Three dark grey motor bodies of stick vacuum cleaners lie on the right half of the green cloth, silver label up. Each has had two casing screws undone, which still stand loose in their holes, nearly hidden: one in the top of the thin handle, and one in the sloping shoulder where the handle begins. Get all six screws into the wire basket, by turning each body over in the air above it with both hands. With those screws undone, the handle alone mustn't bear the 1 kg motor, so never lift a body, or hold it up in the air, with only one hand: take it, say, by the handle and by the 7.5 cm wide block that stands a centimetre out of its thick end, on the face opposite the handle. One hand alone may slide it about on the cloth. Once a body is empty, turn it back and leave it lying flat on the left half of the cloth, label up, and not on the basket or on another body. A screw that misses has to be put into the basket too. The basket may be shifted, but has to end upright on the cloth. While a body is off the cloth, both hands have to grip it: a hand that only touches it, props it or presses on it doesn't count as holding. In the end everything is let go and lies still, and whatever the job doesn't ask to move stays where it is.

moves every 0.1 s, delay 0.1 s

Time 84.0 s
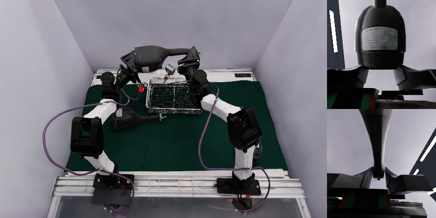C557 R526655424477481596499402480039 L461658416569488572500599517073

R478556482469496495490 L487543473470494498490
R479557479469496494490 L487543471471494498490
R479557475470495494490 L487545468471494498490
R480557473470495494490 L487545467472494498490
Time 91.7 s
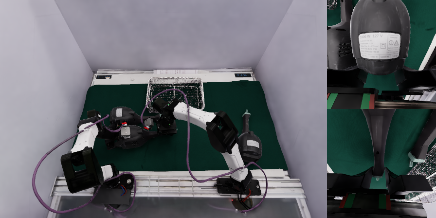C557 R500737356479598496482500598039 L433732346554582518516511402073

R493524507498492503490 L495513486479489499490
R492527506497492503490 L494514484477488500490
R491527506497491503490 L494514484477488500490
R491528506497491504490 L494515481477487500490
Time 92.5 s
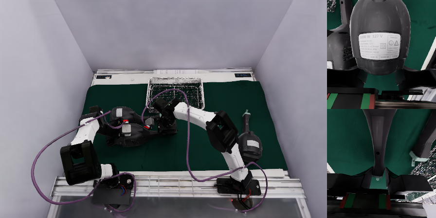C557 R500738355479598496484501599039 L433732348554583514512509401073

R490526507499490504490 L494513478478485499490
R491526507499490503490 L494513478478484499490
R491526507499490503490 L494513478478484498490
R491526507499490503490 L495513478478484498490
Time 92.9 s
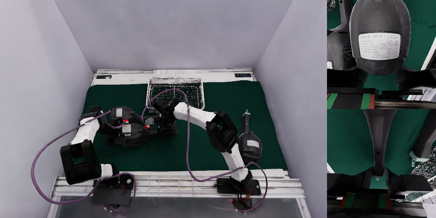C557 R500738355478598496484501599039 L433733348553584514512509401073

R491526507499490503490 L495513478478484498490
R491526508499490503490 L495513478478484498490
R491526507499490503490 L495513478478484498490
R491526507499490503490 L495513478478484498490
R491526507499490503490 L495513478478484498490
R491526507499490503490 L495513478478484498490
R500500500500500500490 L500500500500500500490
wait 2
R499502503 L498503497496497499490
R498505505501497501490 L498506496494495498490
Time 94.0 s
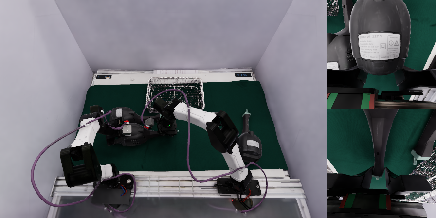C557 R500737354479598496486502599039 L434731349552584516508514401073

R498505505501497501490 L498507496493495498490
R498506505501497501490 L498507495493495498490
R497509507499494502490 L498509490491492498490
R495512508498492502490 L497511485488489498490
R494515509498490502490 L497512480486486498490
R492517510497488502490 L497515476484483497490
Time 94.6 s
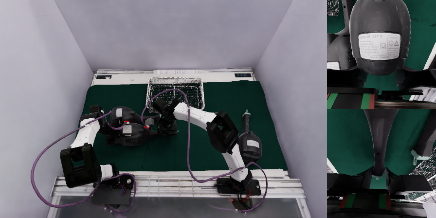C557 R500737354479598496486501599039 L434730349551584517509514401073

R491520511496487503490 L497517472482481497490
R491523511495486502490 L498520470480480496490
R491524510495487503490 L498521472480481496490
R490525510494487503490 L498521472479481496490
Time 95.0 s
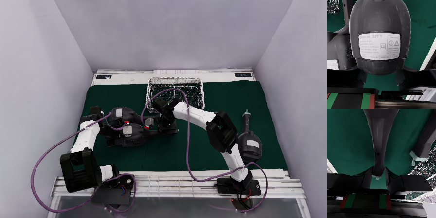C557 R500737355480598493481503598039 L434730346550585518513513402073

R490524510495488504490 L498521472479481496490
R490523510496488504490 L498520473480481496490
R491523509496489504490 L498520473479481496490
R491523510496488504490 L499520472479481495490
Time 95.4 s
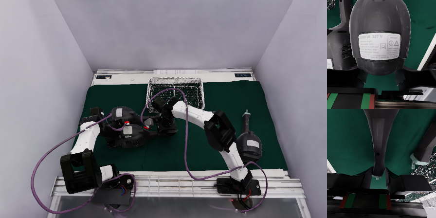C557 R499738355480598491479504598039 L434731345549585517515511402073

R490523510496488504490 L499520472479480495490
R491523510496488503490 L499520471478480495490
R491523510496489503490 L499519471478480495490
R491522510496489504490 L499518472479481495490
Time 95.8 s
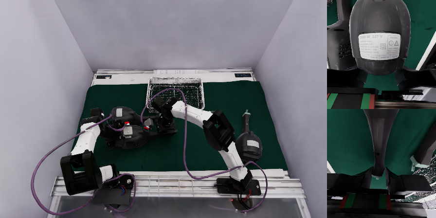C557 R499739356480597489476506597039 L433732344549586517518509402073

R491521509497490504490 L500518473479481495490
R492520508497490504490 L500518473479482495490
R492520508497491504490 L500518474480482495490
R492520508497491503490 L500518474480482495490
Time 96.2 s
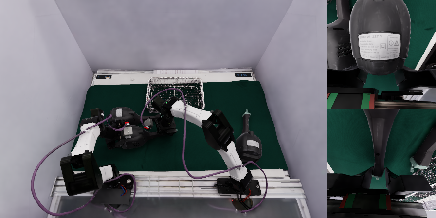C557 R499740356480597489475506597039 L433732344548586517519509402073

R492520508497491504490 L500518474480482495490
R492520508497491504490 L500518474480482494490
R493520508497491504490 L500518475479483494490
R493520507497491503490 L500518475480483494490
R492520507497491503490 L500518475480483494490
R493520508497491504490 L500518475480483494490
R493520508497491504490 L500518475480483494490
R493520508497491504490 L500518475480483494490
R493520507497491503490 L500518475480483494490
R500500500500500500490 L500500500500500500490
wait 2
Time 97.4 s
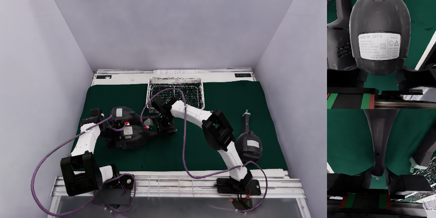C557 R499739356480598490476506597039 L433730344547586519518512402073

R500502501 L499503498497498499490
R500505501 L499506498495498498490
R500506501 L499507497495498498490
R500506501 L499507497495497498490
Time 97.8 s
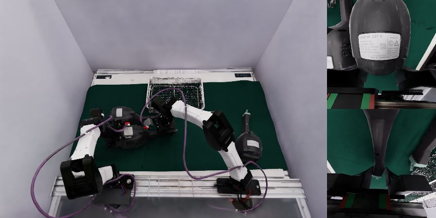C557 R499738356481598490476505597039 L433730344547586520517513402073

R498509501496497500490 L498511495492496497490
R497512500493495499490 L497515492489495496490
R495517500489494498490 L496520489485493495490
R493522500486492498490 L495524486482492495490
R490523502488492500490 L493522488484492496490
R490525500487492501490 L493522486483492496490
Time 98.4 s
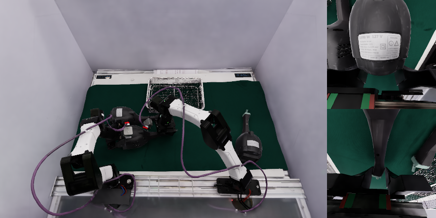C557 R499739356487598484475512596039 L433733344549586516519507402073

R490523499486492502490 L494521483482491496490
R490524498485492503490 L494521482482491496490
R491524497485492503490 L495521481481491496490
R491525495484493504490 L495522479481491496490
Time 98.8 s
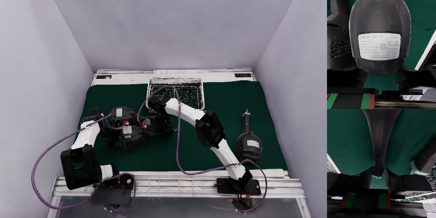C557 R498740357491598480473517595039 L433734344550585514521503402073

R491527493484493504490 L496523477480491496490
R491529492483493505490 L495525476480491496490
R490532491483493505490 L495527474479491496490
R491532490483494505490 L496527474480491497490
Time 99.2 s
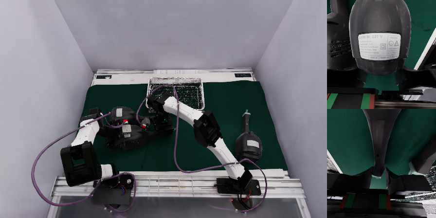C557 R498739358493597477472520594039 L432734344552585512523499403073

R491532489484494506490 L496526474481492497490
R491533488485495506490 L496526474482492498490
R491533488485495506490 L496526474482492498490
R491533488485495506490 L496526474482492498490
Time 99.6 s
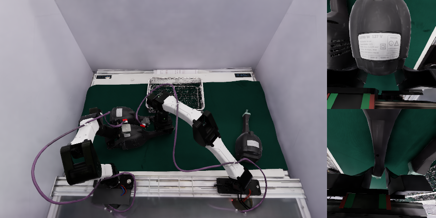C557 R498739358493597476472521594039 L432734344552585511523499403073

R491533488485495506490 L496526474482492498490
R491533488485495506490 L496526474482492498490
R491533488485495506490 L496526474482492498490
R492533488485495506490 L496526474482492498490
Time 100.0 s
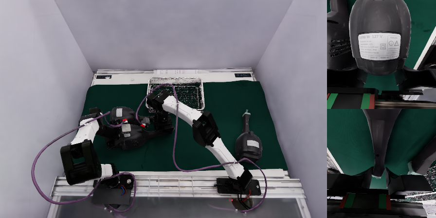C557 R498739358494597476472521594039 L432734344552585511523499403073

R491533488485495506490 L496526474482492498490
R492533488485495506490 L496526474482492498490
R492533488485495506490 L496526474482492498490
R491533487485495506490 L496526474482493498490
R500500500500500500490 L500500500500500500490
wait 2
R501502498 L500503498
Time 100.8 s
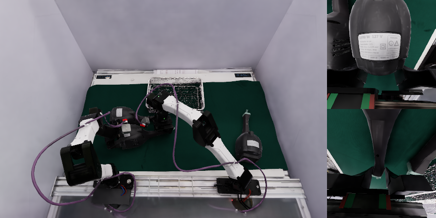C557 R497739359493597478472519594039 L432733345551585514523502403073

R501504497497499500490 L501505496496499499490
R502505496497499499490 L501506496496499498490
R502505496497499499490 L501506496496499498490
R502508496497499499490 L501508496495499498490
R502511496497499500490 L501510496495499498490
R502513496497499500490 L501511495495499498490
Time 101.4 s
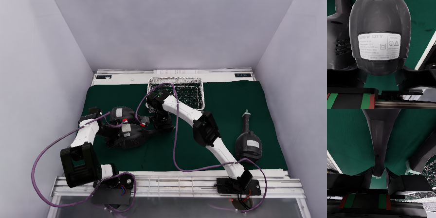C557 R497739359493597479472518594039 L432733345551585514523503403073

R502515495496499499490 L501512495495499498490
R502516495496498499490 L501513494495499498490
R502516495496498499490 L502513493494499497490
R502516494495498499490 L502513493494499497490
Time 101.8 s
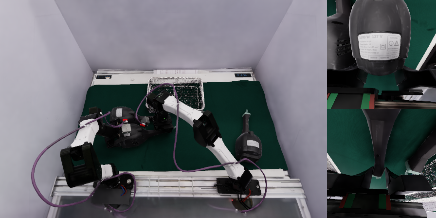C557 R497740360491598480472517595039 L431733346549586515522504403073

R504514493495498498490 L503513492494499497490
R505513492495498498490 L504513491493499496490
R505512492495498498490 L504513491493499496490
R505512492494498497490 L504513491493499496490
